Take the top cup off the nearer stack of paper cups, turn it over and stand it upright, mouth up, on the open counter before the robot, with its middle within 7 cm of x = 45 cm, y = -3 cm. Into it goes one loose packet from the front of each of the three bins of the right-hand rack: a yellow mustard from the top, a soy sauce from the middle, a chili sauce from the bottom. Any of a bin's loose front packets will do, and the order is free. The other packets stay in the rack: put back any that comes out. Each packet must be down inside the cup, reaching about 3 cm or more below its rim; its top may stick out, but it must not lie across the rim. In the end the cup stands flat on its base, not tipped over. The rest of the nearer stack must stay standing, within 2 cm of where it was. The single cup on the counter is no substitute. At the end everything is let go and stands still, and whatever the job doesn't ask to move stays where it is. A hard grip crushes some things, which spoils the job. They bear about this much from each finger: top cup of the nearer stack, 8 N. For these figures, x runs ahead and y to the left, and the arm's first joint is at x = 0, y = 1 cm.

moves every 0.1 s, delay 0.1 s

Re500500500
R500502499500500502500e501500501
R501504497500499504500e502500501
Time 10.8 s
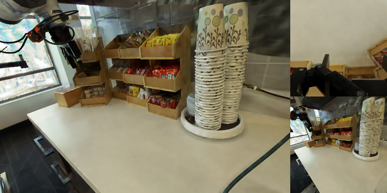C522 R425521405519598503432511572088e364436295

R501508495499498506500e503500502
R502511492499497509500e505500503
R503513489499496512500e506500503
R503515487500495515500e507500504
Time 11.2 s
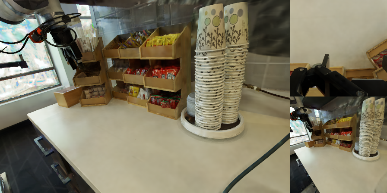C522 R425523405513599503430507571088e365436296

R503515485500494517500e508500504
R502515485502494519500e509500504
R500515485503493520500e511500504
R500514486505492521500e511500505
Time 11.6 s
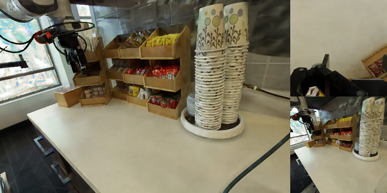C522 R426528402496600505427493568088e368436297

R499513488508492522500e512500505
R500510490511492522500e513500505
R501508492514492522500e514500505
R503505494517492521500e515500505
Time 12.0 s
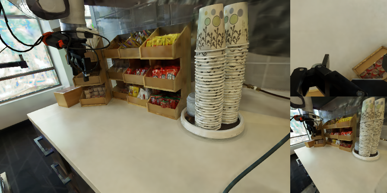C522 R426532399477597513426474562088e371436299

R505502497520492521500e516501505
R509498499524493519500e517501505
R513494502527495517500e518501504
R518490503530496515500e518502504
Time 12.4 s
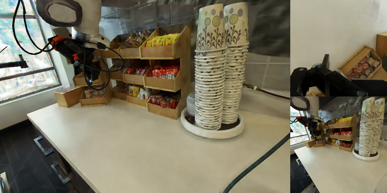C522 R429533399458586530430448549088e376436300

R523487503532498512500e518502503
R530483503535500508500e518502503
R536480503536502505500e518502502
R543478501538505501500e518503501
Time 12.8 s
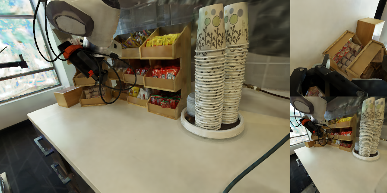C522 R438529401449564558437426525088e382437301

R550475498538507497500e518503500
R556474493538510493500e518503499
R561473488537513490500e518503499
R566472483536515486500e517504498
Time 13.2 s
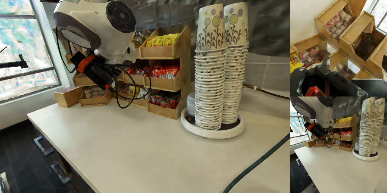C522 R455522400459539582435424504088e387438301

R569472477534517483500e517504498
R572473470532520480500e517504498
R574474464529522478500e516504497
R574475457526524476500e516504497
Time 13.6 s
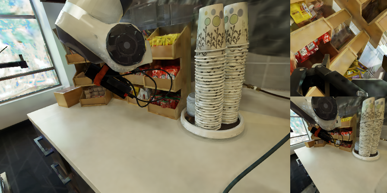C522 R478514393483515597422438496088e392439300

R572476452523525475500e515504496
R570477446520526474500e515504496
R566479442517526474500e514504496
R562481439514527474500e513504496
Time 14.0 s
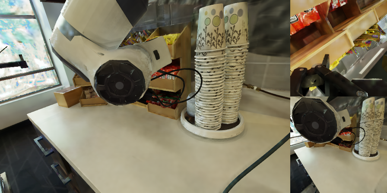C522 R500507377512495599409459509088e396440299

R556483437511527475500e512504496
R551485437508526476500e511504496
R544486438506525477500e510503496
R539488440504524479500e509503496
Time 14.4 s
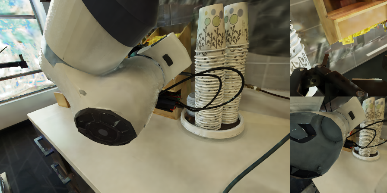C522 R516503361534483593407476529088e399441298

R533489444503522481500e508503496
R527491449502520483500e507503496
R521492455501517485500e506502497
R516494462501514487500e505502497
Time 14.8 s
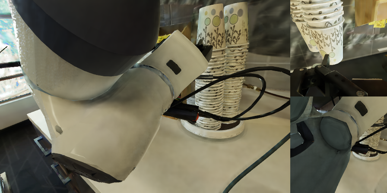C522 R528500343551473582414492551088e401442297

R511495470500511490500e504502498
R506496479500508492500e503501499
R502496487501505494500e501500499
R499497493501503496500
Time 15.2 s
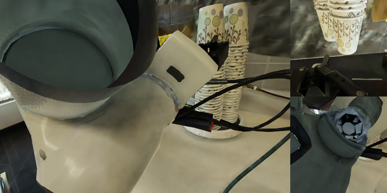C522 R531499336556470577419498558088e402442296

R498498496501502497500
R498498497501502497500
R498498497501502497500
R498498497501501497500
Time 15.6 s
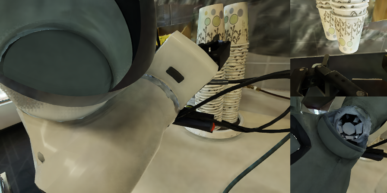C522 R531499336557470577419498559088e402442296

R498498498
R499499498
R500499498
hold
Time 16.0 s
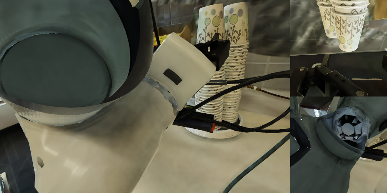C522 R531499335556468576420499559088e403442296

hold
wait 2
R503498506
R507496510
R516491523
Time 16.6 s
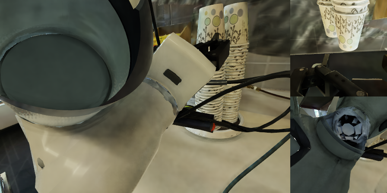C522 R530498336556467576420499559088e403442297

R525487534
R536484546
R542482554497500501500
R543483553497500502500
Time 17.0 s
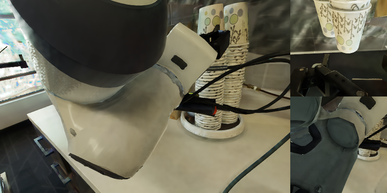C522 R536493346556465575420500559088e404443299

R541485548497500502500
R538488539498500503500
R535490533499500503500
R529493525499500504500
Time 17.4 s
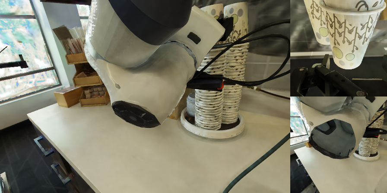C522 R544489358555465576420502559088e408445303

R524495520499500504500
R518498513499500504500
R514499508499500504500
R511500505499500505500
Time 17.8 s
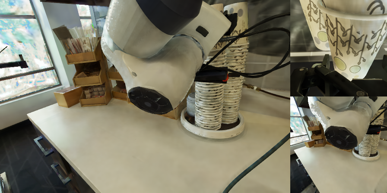C522 R548487363555465576420502559088e410447306

R510500504499500505500
R509500504499500504500
R508500504499500504500
R506500504499500503500
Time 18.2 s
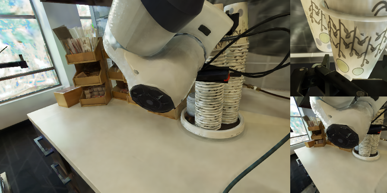C522 R550487363556466576420501560088e411447306

R504500503
R502501501
hold
R500501498
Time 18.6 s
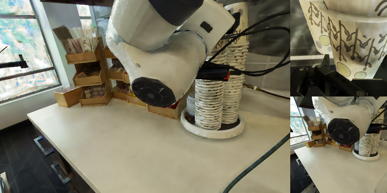C522 R551487364556468576420500560088e411447306

hold
hold
hold
hold
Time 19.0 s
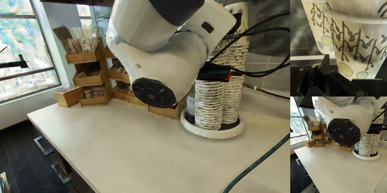C522 R551487364557468576420500560088e411447307

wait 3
R499500500500500500480
R499500500500500500480
R499501500500500500482
R499501500500500500493
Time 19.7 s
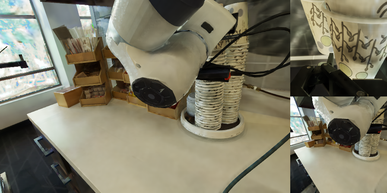C522 R551487364557468576420500560071e411447307

R499503500
R499505500
R499507500
R499510500
R499512500
R499513500
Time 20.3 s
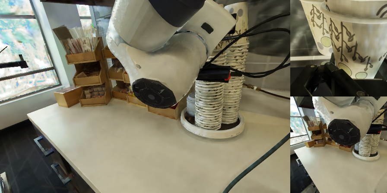C522 R551488364557468576420499560068e411447307

R499515500
R499517500
R499519499
R500521499
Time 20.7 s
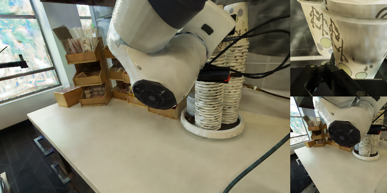C522 R551488364556468576420499559068e412448307

R500524499
R500526499
R500528499
R501531499
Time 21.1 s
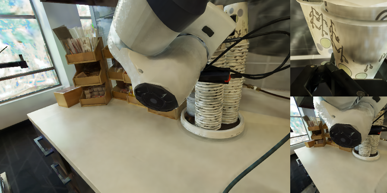C522 R551488364556467576419499559068e412448307

R501533499
R501535499
R500500500500500500500
hold
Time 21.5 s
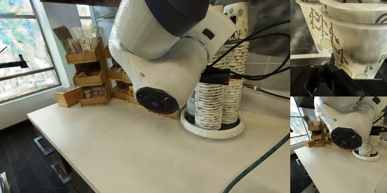C522 R551488364555465576419499559068e413448307

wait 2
R499489500
R499477500
R498455500
R496436500
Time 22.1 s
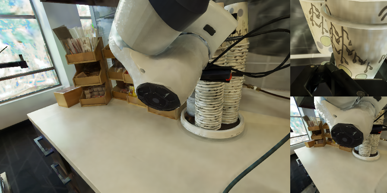C522 R552486364555466576419499559068e411448307

R494424501
R493420501
R493429501
R494440501
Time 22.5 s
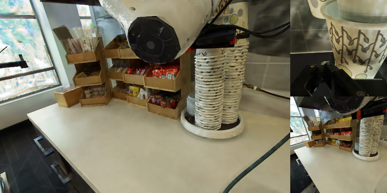C522 R551464364555466576419500559068e405444304

R495464502
R497484502
R499498503
R500504503
